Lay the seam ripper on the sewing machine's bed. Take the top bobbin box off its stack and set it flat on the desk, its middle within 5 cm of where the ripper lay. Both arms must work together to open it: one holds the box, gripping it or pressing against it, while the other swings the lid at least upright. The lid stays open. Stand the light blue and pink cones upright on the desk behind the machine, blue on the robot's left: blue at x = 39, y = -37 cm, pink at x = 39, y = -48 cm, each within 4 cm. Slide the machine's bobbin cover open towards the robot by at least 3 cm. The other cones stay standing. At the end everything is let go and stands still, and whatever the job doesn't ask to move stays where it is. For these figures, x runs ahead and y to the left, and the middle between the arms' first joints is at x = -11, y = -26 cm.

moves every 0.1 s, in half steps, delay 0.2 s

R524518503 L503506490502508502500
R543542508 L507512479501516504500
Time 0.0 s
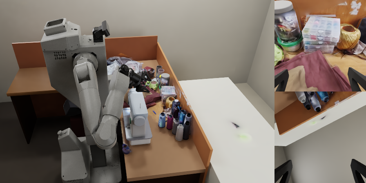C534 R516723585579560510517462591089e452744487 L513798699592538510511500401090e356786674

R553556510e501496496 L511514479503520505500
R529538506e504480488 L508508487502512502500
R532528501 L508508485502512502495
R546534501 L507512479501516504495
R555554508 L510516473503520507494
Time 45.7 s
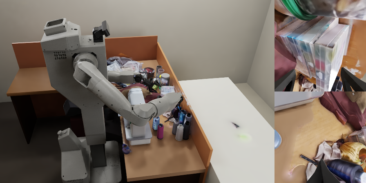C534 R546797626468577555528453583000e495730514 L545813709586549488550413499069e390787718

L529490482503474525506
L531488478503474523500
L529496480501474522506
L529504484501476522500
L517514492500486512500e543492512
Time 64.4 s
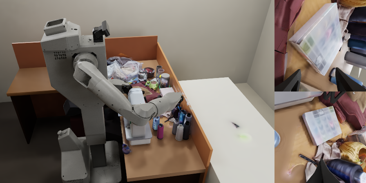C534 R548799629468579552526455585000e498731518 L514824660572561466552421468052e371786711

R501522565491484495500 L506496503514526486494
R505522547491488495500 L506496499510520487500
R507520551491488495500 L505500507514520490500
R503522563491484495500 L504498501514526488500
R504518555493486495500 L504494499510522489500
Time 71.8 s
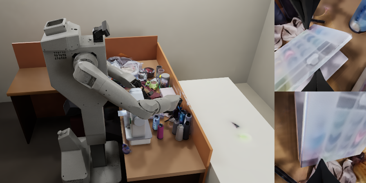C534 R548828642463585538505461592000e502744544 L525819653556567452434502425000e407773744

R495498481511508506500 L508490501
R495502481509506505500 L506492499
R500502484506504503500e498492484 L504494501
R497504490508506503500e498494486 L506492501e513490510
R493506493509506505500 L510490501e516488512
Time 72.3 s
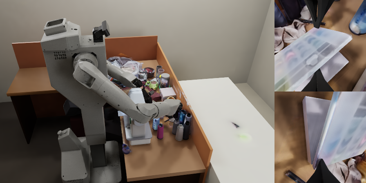C534 R546828638461579548512453587000e499745537 L526818653555568452433502425000e408772744

R491508493513508508500 L516484504
R489514492511508508500 L515486510
R491514493505504505500 L511492510
R493512493 L507494505
R495512491 L505496505
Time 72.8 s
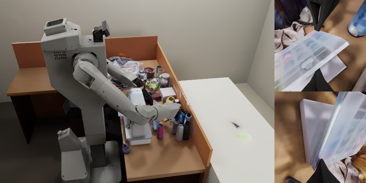C534 R545827638461571559520444580000e497746533 L528817652554568451433500426000e411771744

R495512491 L505496505
R495510493 L505498507
R495510493 L505496507
R495510493 L503496505
R495508493 L503498505
R495508495 L504498503
R497508495 L504498503
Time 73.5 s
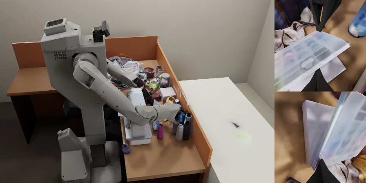C534 R545827638461571559520444580000e497746533 L528816652554568451433500426000e411771745

R496508497
R497508495
R497508495
R497508495
R497508495
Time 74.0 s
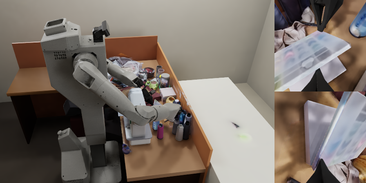C534 R545827638460571559520444580000e497746533 L528816653555568452433501426000e411771745

R497508495
R497508495
R497508495
R496498487492504501500
R493490477486508502500
R493500479477512503500
R501510482473518504500
R505520495477516503500 L496502497
R514510514490516501500 L494504497
R519506523498510500500 L494504499
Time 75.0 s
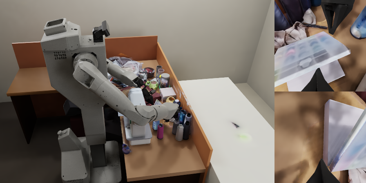C534 R540834629462582543528466590000e497744531 L529816653555568452433501425000e411771745

R518506533504506499500 L494504499
R519496539508504499500e500516526 L496504499
R516488543508502499500e501514524
R510490544506504499500
R513486548506504499500
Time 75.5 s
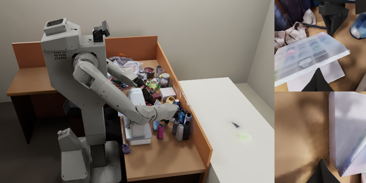C534 R542837631463583542531468590000e497746534 L529815653555568452433501425000e411771745

R512488554508504499500
R512488560508506499500
R500500500500500500500
R500500500500500500500
R498500500
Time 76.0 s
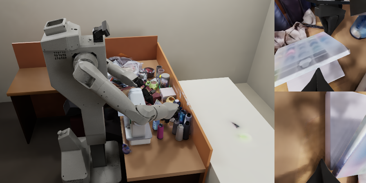C534 R543838633462584539529471591000e497748536 L529815653555568452433501425000e411771745

hold
hold
R501498504
R501498504
R495488503508504499500 L502504498
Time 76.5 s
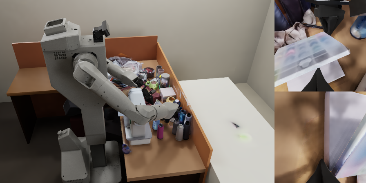C534 R543838633462583540530470591000e496748535 L529815653555568452433501425000e412771745

R492480503514504498500 L507508497
R492474499516504498500 L508508497
R502466498517504496500 L508508497
R511472508511504495500 L507500495
R516478518507502497500 L504496499
R518480519 L504496499
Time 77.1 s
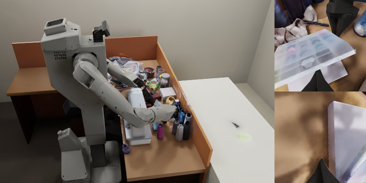C534 R538836632463580548531462587000e494748531 L530818654555568452434501425000e412771744

R517480525 L502496500
R518480529 L502496502e508488513
R518480527 L502496502e508488513
R518480527 L505496507
R520480527 L507494505
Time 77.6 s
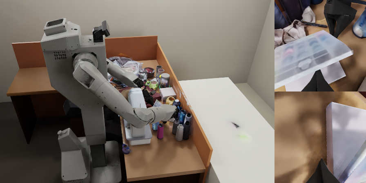C534 R538836634463580548531462587000e494748531 L528819652554568451433500426000e412771745

R521480525 L506494503
R517480521 L506496503
R518480517 L506496503
R518480513e512486504 L506496501
R518480513e512486504 L504498501
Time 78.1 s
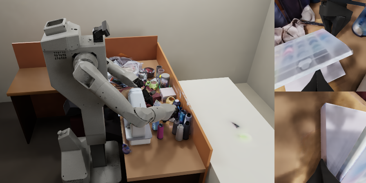C534 R538836636463579548531462587000e494749533 L529818653554568451433500426000e413770746

R523476511
R515482510
R505492507
R501498504
hold
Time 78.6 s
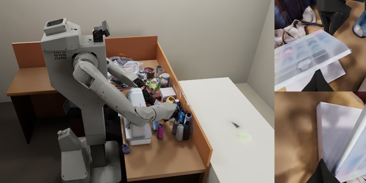C534 R540834637464580549531461587000e496747533 L529818653555568451433501426000e413770746

hold
hold
hold
hold
R498496498501512508500 L502494498
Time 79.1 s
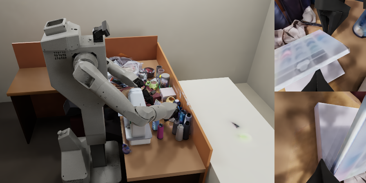C534 R541833637465579549531460586000e496747533 L529818653555568451433501426000e413770746

R498492498502524516500 L506490499
R499494492501528520500 L510488499
R497496490501528520500 L512486498
R498500486499530520500 L508488497
R496502487499530520500 L509488493
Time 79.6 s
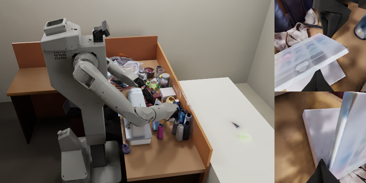C534 R541831640464573558551463578000e494748532 L531816654556568452433502425000e414770746

R495504489501528520500 L509490493
R495504491501528518500 L509490493
R495506489501528518500 L505492495e515490508
R494504489501528520500 L501498496e512488512
R499506494500518512500
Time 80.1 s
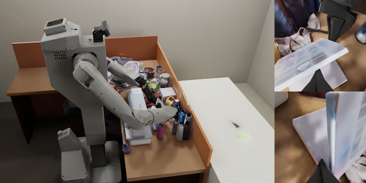C534 R540830640468566568575473561000e491750528 L534813653556567452434501425000e416770745

R500508500499506504500 L501500504
R502504502
R502508500
R504512499
R502514500 Le506490511
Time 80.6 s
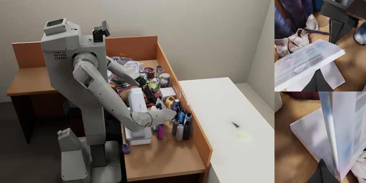C534 R540831639470564571581477554000e489752526 L533813652555568451433501426000e418769746

R500512502 Le506488511
R498508500 L501498504
R498506498
R498504498
R498504498 L496502497
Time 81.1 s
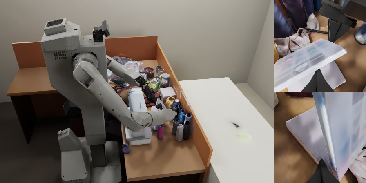C534 R541832640471564571581477554000e489752528 L534813653555568452434501425000e419768747

R498502498
R498502498
hold
hold
hold
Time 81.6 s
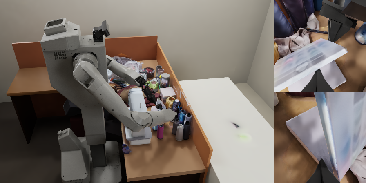C534 R541832640471564571581477554000e489752528 L534813653555568452433501425000e419767747

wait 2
Re518476499
Re536454499
R508494497
R520480503
R514486504
R496504497
R492508497
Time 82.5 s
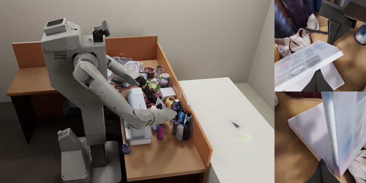C534 R542831641472564572581476553000e493748528 L534813653555568452433501425000e419767747

hold
hold
R504494501
R502498500
hold
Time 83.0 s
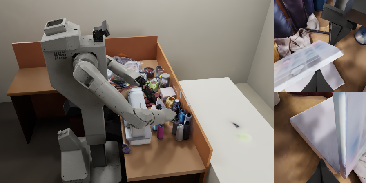C534 R540833640471564571581477554000e493747528 L534813653555568452433501425000e419767747

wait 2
R500492500498502502500
R500482500497502504500
R505484505497502504500
R511494506
R509502505e493514507
